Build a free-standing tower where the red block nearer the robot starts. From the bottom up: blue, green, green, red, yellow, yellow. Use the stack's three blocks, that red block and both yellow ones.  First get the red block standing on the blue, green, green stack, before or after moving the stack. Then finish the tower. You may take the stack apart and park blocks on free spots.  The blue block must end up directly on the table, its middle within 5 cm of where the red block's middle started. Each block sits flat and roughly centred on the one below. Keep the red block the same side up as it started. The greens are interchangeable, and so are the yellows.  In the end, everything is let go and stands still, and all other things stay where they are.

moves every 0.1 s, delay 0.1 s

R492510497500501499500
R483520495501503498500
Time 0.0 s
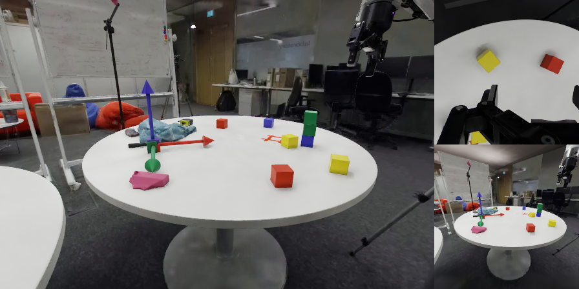C519 R597504404480596482414473456089e668407317

R474530493502505497500
R467536491502507496500
R465538490503509496500
R465537490503510496500
R465536490503510497500
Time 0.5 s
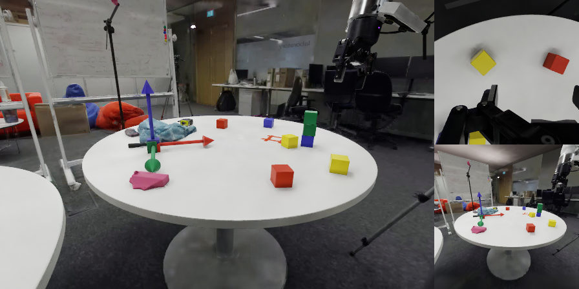C519 R587516401484598486410480461089e663407320

R465536490503510497500
R475525493502507498500
R475525493502508497500
R473527494502508497500
R468531493503509496500
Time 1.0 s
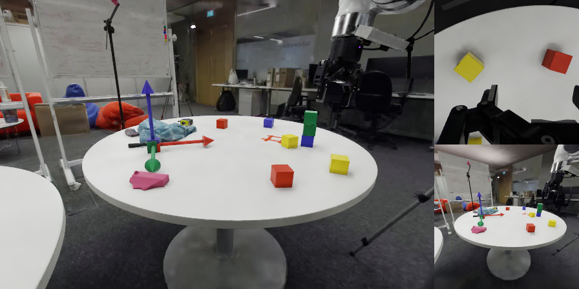C519 R577526398487599489406484468089e656407325

R475524495503507497500
R474526495503507496500
R473526497503508496500
R470527497504508495500
R468529497504508495500
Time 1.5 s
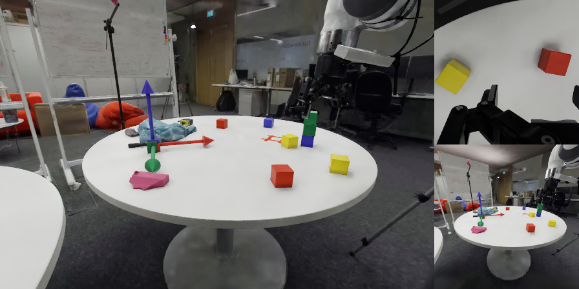C519 R569536394490599492404488476089e649409329

R467529497503507495500
R468528498503507496500
R469527499503507496500
R470527499503507496500
R470527499503507496500
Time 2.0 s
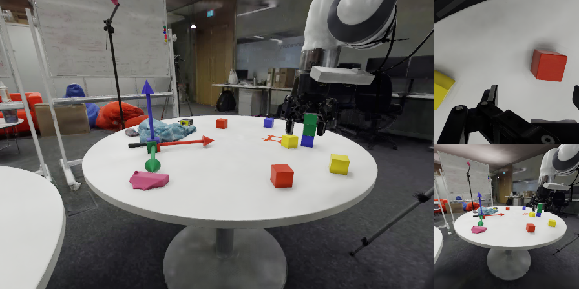C519 R559547391495600496401495484089e638413336

R477519501503505497500
R479518501503505498500
R481516501503505498500
R482515501503504498500
R485512502503503498500
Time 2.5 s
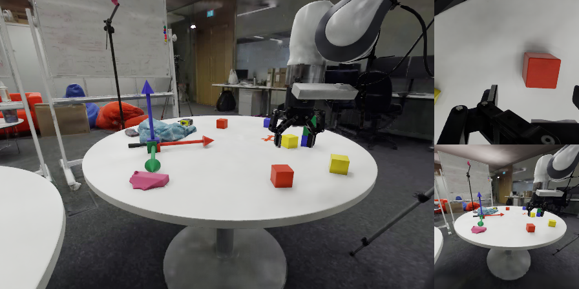C519 R552555389498600498401498490089e631416340

R487511503502503499500
R489510504502502499500
R491509504502502499500
R491509504502502499500
R491509504502502499500
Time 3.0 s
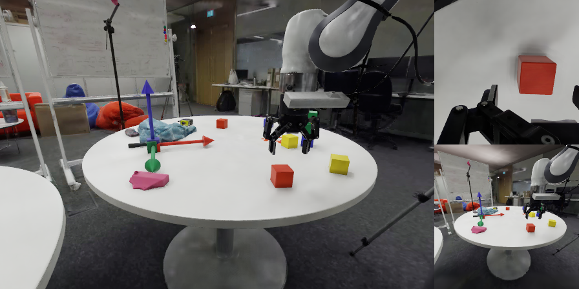C519 R550558388500600498400500492089e627419341

R491509504503502500500
R492508504503501500500
R494505504
R495502504
R496500505
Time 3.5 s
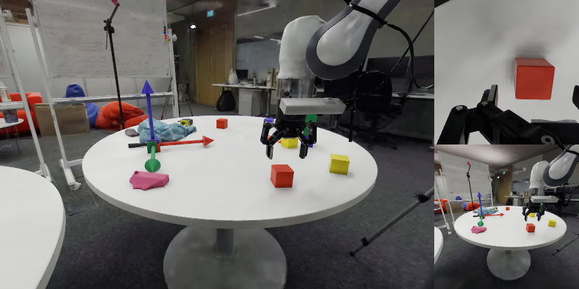C519 R548561388500600498400500493089e625420342

R496499505
R497500504
R498500502
hold
hold
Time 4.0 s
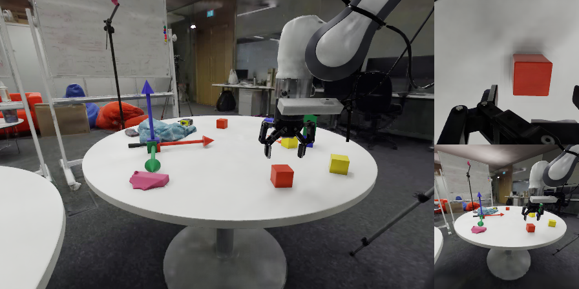C519 R547561389500600500400500493089e624420342

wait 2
R500508499
R500515499499501500500
R500523498
R500528498
R500528499
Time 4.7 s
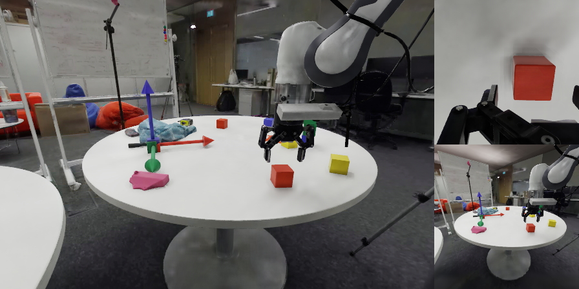C519 R548566389500600500400500494089e622422344

R499526499
R498517500
R498509500
R498503500
hold
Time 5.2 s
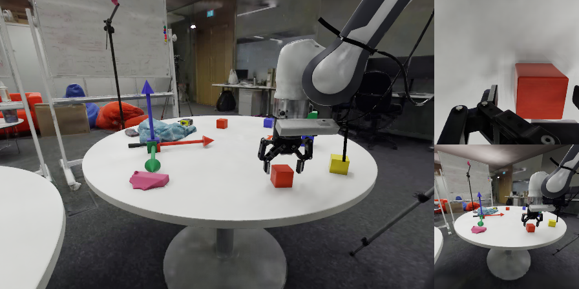C519 R548573389500600500400500494089e618426346

R499498500500501500460
R500499500500501500460
R500499499500501500460
R501499499500500500460
R501499499500500500460
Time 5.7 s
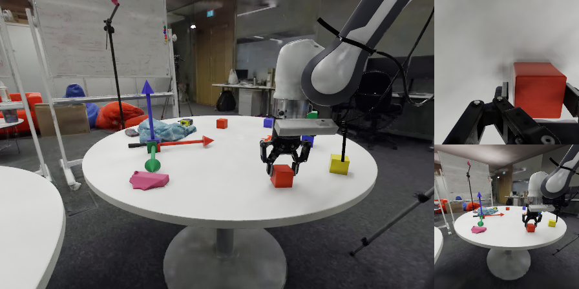C519 R547573389500600500400500494055e618426346

R501499499500500500460
R501499499500500500460
R501499499500500500460
R501499499500500500460
hold
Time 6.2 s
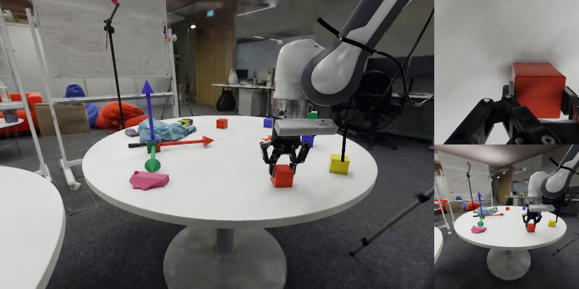C519 R547573389500600500400500495051e618425346

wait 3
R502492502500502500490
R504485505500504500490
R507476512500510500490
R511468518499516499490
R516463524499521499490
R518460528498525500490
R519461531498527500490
